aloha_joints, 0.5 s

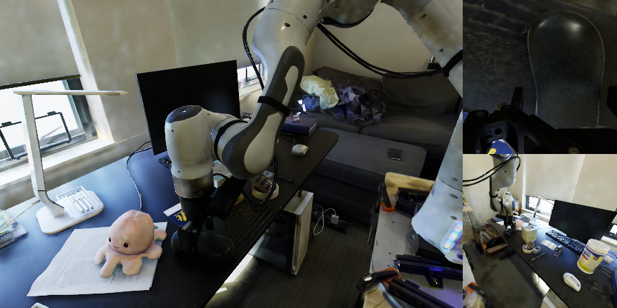R joints -11 44 38 -117 -49 145 50, 504 273 41, 1 -1 -100, -21 98 -1, 87. Camera 172 612 519, 50 -74 -44, -84 -54 -5
[-0.199, 0.772, 0.668, -2.038, -0.859, 2.526, 0.879, 0.99]

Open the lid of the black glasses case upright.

[-0.205, 0.787, 0.676, -2.024, -0.846, 2.518, 0.858, 0.99]
